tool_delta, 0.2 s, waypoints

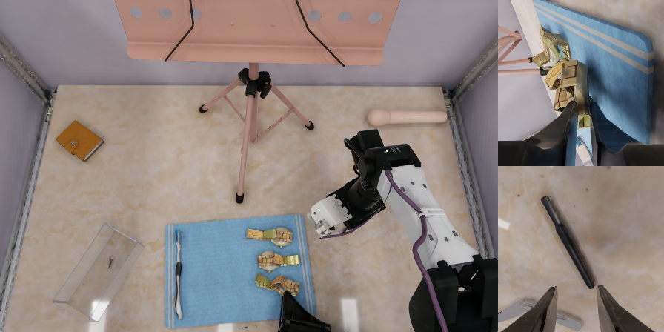R 243 850 251, -14 98 -10, -52 1 86, 35. L 86 896 52, 16 48 86, -12 88 -46, 10. Camera 929, 0 92 38, 100 1 0

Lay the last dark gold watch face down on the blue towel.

R500500500500500500501 L499498498505499498490
